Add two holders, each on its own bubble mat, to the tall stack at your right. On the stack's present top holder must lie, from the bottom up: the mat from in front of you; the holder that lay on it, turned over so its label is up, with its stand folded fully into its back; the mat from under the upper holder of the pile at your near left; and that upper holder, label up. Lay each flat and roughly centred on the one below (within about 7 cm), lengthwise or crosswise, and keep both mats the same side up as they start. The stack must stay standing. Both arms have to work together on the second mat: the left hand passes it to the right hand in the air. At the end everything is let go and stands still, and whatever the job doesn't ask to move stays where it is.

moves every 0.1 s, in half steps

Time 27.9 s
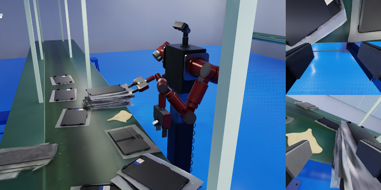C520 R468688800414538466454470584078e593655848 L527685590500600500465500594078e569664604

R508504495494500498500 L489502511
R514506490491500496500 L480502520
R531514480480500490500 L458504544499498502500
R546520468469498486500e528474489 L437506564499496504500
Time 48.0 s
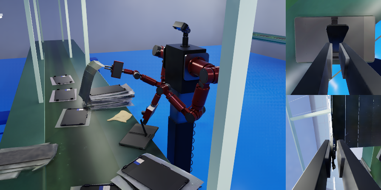C520 R414638807404477484479597487009e544682814 L502705664463592513533500594009e580678637

R571576578511486487492 L476508512502500501490
R573574579511484487492e596466677 L455516517500500500494
R576576576514486486492 L446524518
R578578572515490484492 L441530520
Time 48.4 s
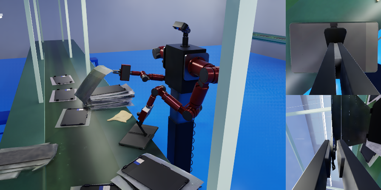C520 R430653823405487472489599492009e565675845 L492710668463592513533500594000e576675640

R580580566513496483492 L446540518
R580582560513500483492 L451546516
R580584530512508481492 L462550511
R582582503512516481492 L469554510
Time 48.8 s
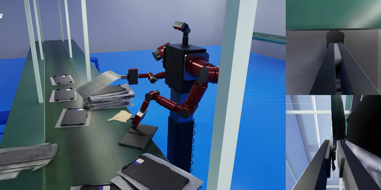C520 R448670832403502475501600502009e583663849 L482721671463592513533500594000e571672640

R579580476504522482492 L481542506
R576580456502526484492 L491526501
R549568473498516489492 L496512500
R520558497495506492492
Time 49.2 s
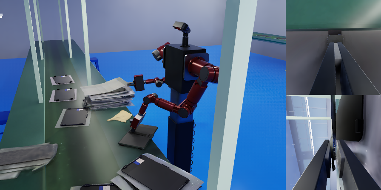C520 R460686827401512488512599502009e595660828 L480726672463592513533500594000e569671641

R507538503
R504522501
R502510501
Le497500490
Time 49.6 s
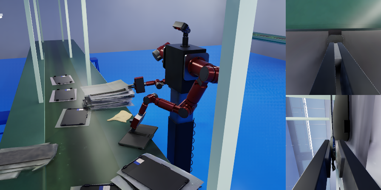C520 R461690827402513488513599502009e595661827 L480726672463592513533500594000e569671641

Le497500490
hold
hold
hold
hold
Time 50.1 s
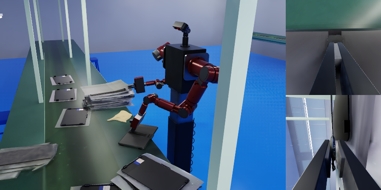C520 R461690827402513488513599502009e595661827 L480726672463592513533500594000e569671640

hold
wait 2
L500502500
L500504500
L502504501
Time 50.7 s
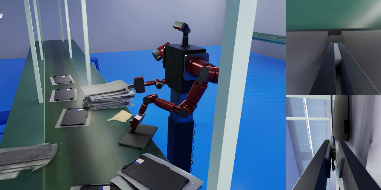C520 R461690827402513488513599502009e595661827 L480726672463592513533500594000e569671639

L502506501
L500506500
L500506500
L500506500
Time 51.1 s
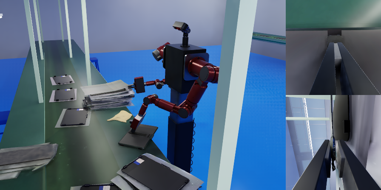C520 R461690827402513488513599502009e595661827 L480727672463592513533500594000e569671639

L501504498
L501504498
L500506500
L500506500
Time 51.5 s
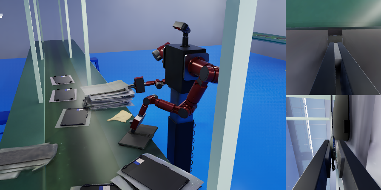C520 R461690827402513488513599502009e595661827 L480728672463592513533500594000e569671639

L500506500
L502506501
L500500500
hold
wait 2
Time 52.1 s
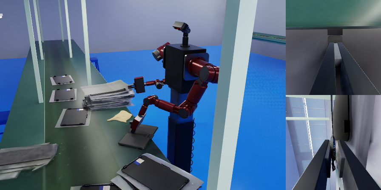C520 R461690827402513488513599502009e595660827 L480728672463592513533500594000e569671639

R500500500500500500514 L503474497
L506446496
R508500501500500500507 L503428480501492498514
R516500502 L503418463501486496506
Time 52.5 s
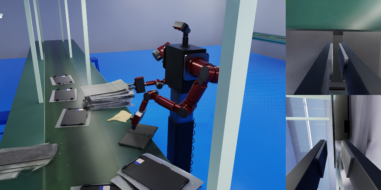C520 R462690827402513488513599502023e597658829 L481716668464593511529499596008e568670639

R567504504500494500500 L501444436505470493500
R613504506500488500500 L497476411505456487500
R625518487497454501513 L497486405504454484509
R620522464496420505513 L497486405506454485509
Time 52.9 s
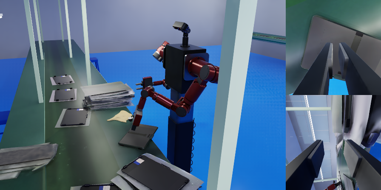C520 R484690825407507463507600501036e603645844 L482711649472596504496494600011e563667637

R601532448503422503510 L498486403506454485508e469476469
R581536432503434503507 L496486402504452484505e467472464
R553540411499454502500 L497486401502452484506
R529546395500472500500 L497486401504452484505
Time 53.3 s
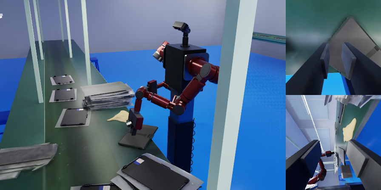C520 R500698807431506427504600504044e593643863 L482709628485599499459494591022e556661630

R520542386499480502500 L497486401504452484507
R518542383500482500500 L497486401504454484506
R518542383500482500500 L504490403503460486505
R518540383497482501500 L511492404502464488500
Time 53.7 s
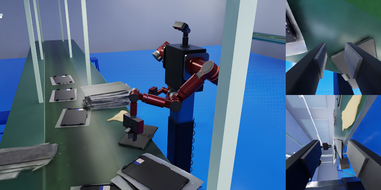C520 R505708782443506418503600505044e588654856 L483707607497600500430498572031e550652621

R517540382497484501500 L524502409501474492500
R517542382500484500500 L536510411501482496500
R519540381500482500500 L546520419501492498500
R519540381497482501500 L550524425
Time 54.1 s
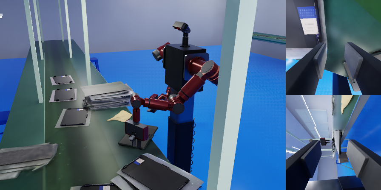C520 R510718756454506411502600505044e581665846 L491710589500600500423500564031e553652612

R517542382497482501500 L539520446
R515540382500482500500 L525514467
R511534385500486500500 L512508485
R506530387497488501500 L504502495
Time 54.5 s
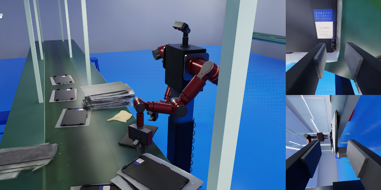C520 R513727731466506406502600506044e572674831 L496712583500600500423500564031e556655609

R496524396497494501500
R488516406
R491508433
R495502457
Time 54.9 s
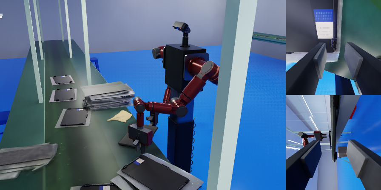C520 R512731714467505406501600505044e565678817 L496712582500600500423500564031e556655609

R497502480
R500500496
hold
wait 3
R493500495 L500502500
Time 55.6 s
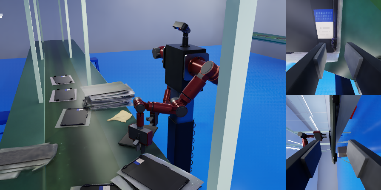C520 R511731713467505406501600505044e564678815 L496712582500600500423500564031e556655609

R486500492 L500506500
R481500478 L500512500500498500500
R479500464 L500518500
R481496454500500500488 L502520501
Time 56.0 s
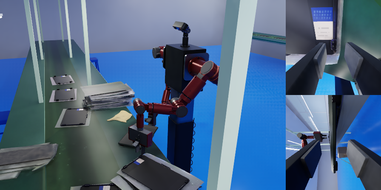C520 R508732707467505406501600505040e560679811 L495715582500600500423500564031e557655609

R480496450500500500488 L502522501
R488496470500500500483 L500522500
R497498490500500500486 L500520500
R500500500498500499485 L502516501
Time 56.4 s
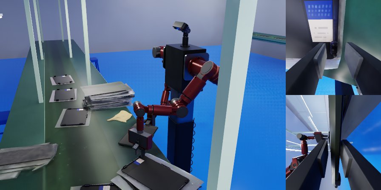C520 R506731702467505406501600505015e558679806 L495719582500600500423500564031e557656609

R500500500500500500488 L502516501
R500500500500500500490 L500512500
R500500500500500500491 L500508500
R500502500500500500492
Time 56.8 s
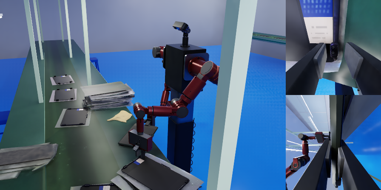C520 R506731702467505406501600505008e558679806 L496722583500600500423500564031e557656609

R500500500500500500493
R500500500500500500493
hold
hold
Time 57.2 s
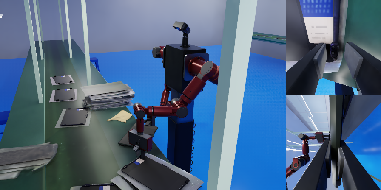C520 R506731702467505406501600505008e558679806 L496722583500600500423500563031e557656609

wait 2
L500504500
L500506500
L500504500
L500504500
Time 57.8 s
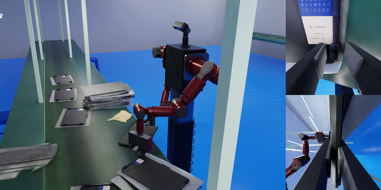C520 R506731702467505406501600505008e558679806 L495723583500600500423500563031e558656609

L500504500
L500500500
L500500500
hold
L500498500
L501496503
hold
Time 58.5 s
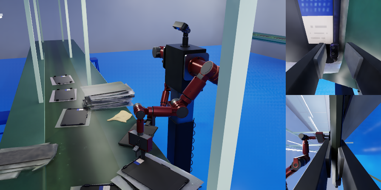C520 R506731702467505406501600505008e558679806 L496722583500600500423500563031e558656609

hold
hold
R501482503
R501464503
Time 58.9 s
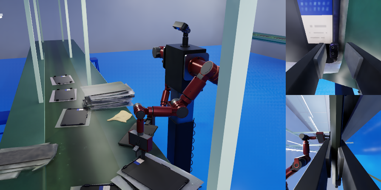C520 R505728702467505406501600505008e560678809 L496722583500600500423500563031e558657609

R503436516495500502493 L500500500500500500484
R500410528492502503493 L500500500500500500484
R494400545486506491494 L500500500500500500487
R489394558480510480494 L500500500500500500490
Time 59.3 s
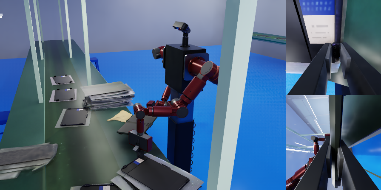C520 R504708709463499407506600496007e569676820 L496722583500600500423500563013e558657609

R482406570472512455494 L501500498500500500488
R475414578460514429494 L500500500500500500488
R472420579457514422494 L500490500500500500488
R472424581455512421494 L500478500
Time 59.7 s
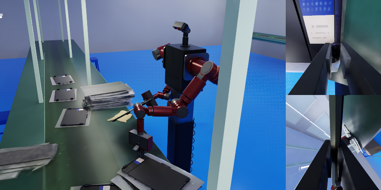C520 R497690726451495413555576464007e577671834 L496721583500600500423500563013e557656609

R472432586452512422494 L497462503498500499490
R471442587450512423494 L495450507497500497490
R471454589447510426494 L494450515497504497490
R470466591444510428494 L497450520496508499490
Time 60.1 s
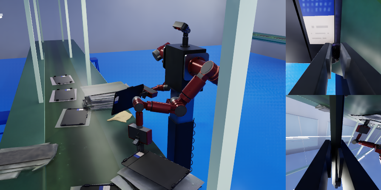C520 R490678746440493421579511439007e581664847 L496711585503600498424504564013e556655611

R467474594443510429494 L504470534496518499490
R466476596443510431493 L513488545498526499490
R465480598445510436493 L520502555500530500490
R464484602446510439493 L522510560500536500490
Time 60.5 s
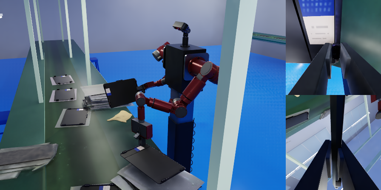C520 R482673767430494429561444444007e580657860 L499708595503600496439505579013e558660616

R462488606448510446493 L524512560500536500490
R461492609451512454493 L524510560502536501490
R458496612452512456493 L524510560501536498490
R454498615453512461493 L524512560500536500490
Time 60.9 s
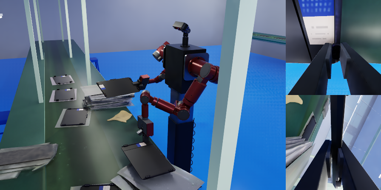C520 R473672792421495439528408472007e575646875 L504710608501600495463505593013e564666621

R454500615460510466493 L524512560502536501490
R453500613463510469493 L525512559500536500490
R449502611471510476493 L524510560500536500490
R448504611479508481493 L525510565500534500490
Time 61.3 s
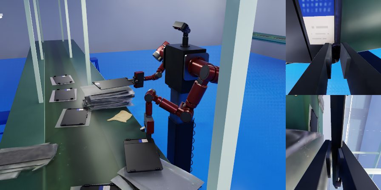C520 R461672818415498448504400498007e566634887 L509712621500600495490505599013e569671625

R444504609491508490493 L523510569500532500490
R443504607500506496493 L522510572501532498490
R440504608501506498493 L522510577500530500490
R438506607503506499493 L521510581500528500490
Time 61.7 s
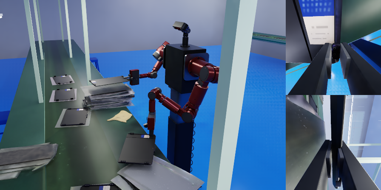C520 R449674842412500453499400501007e557627892 L514714638499600495513505599013e573674631

R456522577504504495493 L521510587501526498490
R471536549507502492493 L521510591500524500490
R485540524505502491493 L520510593502524501490
R494538504505500491493 L520510593502524501490
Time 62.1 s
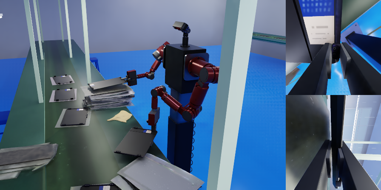C520 R443682852411508454493400496007e552627893 L519717657498600496531505595013e576675639

R499532497502500494507 L520510593500524500490
R501524498501500496500 L520510593500524500490
R500514500502500494514 L519510591500522500490
R500504500503500493507 L518512588501520498490e513492561
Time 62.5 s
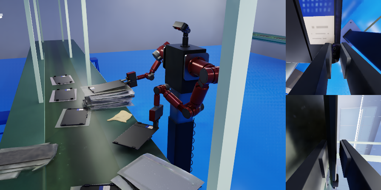C520 R443687852412513455488401494017e551627893 L523719677497600495547505588013e577675647

R501508498509500482500 L514522571500516500490e520496555
R501516498515500471500 L514530559502510501490
R501512498515498471507 L512540537
R501512498515498471507 L508544524
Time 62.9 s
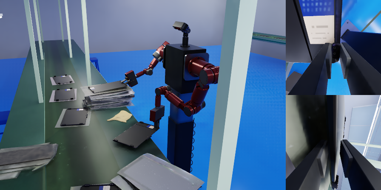C520 R444691852417536457468407483021e550619895 L525727688497600497553505585013e580675654

R530506516508500484500 L504534512e518500522
R560496529 L501524503e518500522
R560508529 L505516504
R545506521 L502510501
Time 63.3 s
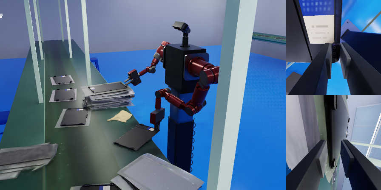C520 R453690857418540458465408482022e553610896 L525732689497600496552505585013e583675656

R524504511 L500506500
R507504503
hold
hold
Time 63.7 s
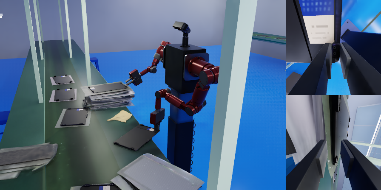C520 R455691858419540458464408482022e553609896 L525732689497600496553505585013e583675656

hold
hold
hold
hold
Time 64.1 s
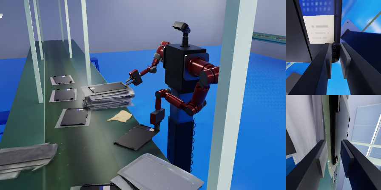C520 R455691858419540458464408482022e553609896 L525732689497600496553505585013e583675656

hold
hold
R505486481499496502500 L500500500500500500507
R513472460498494506500
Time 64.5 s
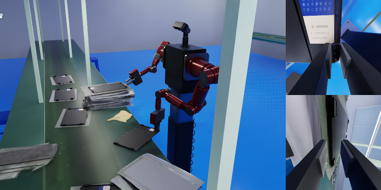C520 R456689854419539456466408481022e554608896 L525732689497600496553505585013e583675656

R525456433494490511510 L500502500500500500514
R531440411489486513510 L500502500500500500514
R533436408489486513509 L498470482501502503508e514502509
R535438408491486514507 L496440466502502507500e518504504
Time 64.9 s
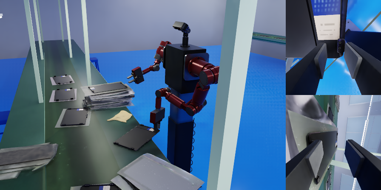C520 R463676835421527445477404485038e559607895 L525727686495600496554506584030e586676655

R532442405490486515508 L489468432510508523500
R526446403488486515506 L479500392515516540500
R517450398486484514505 L486514373512516541506
R510456395486484514500 L489514372512516541506e613526389
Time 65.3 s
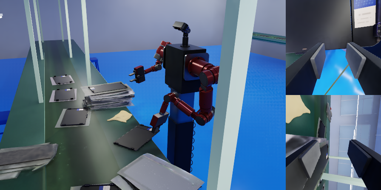C520 R468665813426514434489401492048e562615893 L519725664466593510560513579036e601683633

R503462390486484514500 L500510374507514539500e621508400
R497468388484484515500 L514510379502512535500
R490472385484484515505 L530508381489510534500
R485476381484484515505 L548504384479504533500
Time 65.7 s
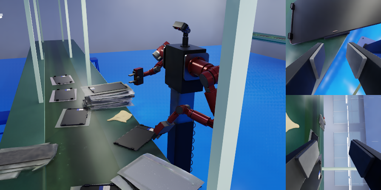C520 R468660788434499425499400502053e558637887 L521724641440579513558531575037e621678602

R485474381481484516500 L575504370462508533505e549374290
R485476381482484514500 L586504379456504526505
R485476381482484514500 L579502399462500526500
R485476381482482514500 L576504405463496525500e604454503
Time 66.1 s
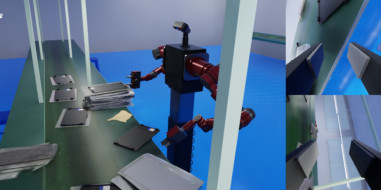C520 R465656762445482418508402516054e546660873 L535722615422562491546566560041e637659578

R487480386484482513506 L569508408462494522500e581466513
R487480393486486514506e425554422 L564510411462492522500
R490484424489490511500e450536440 L551508415460490521500
R496488454493492506500 L544510418458488521500
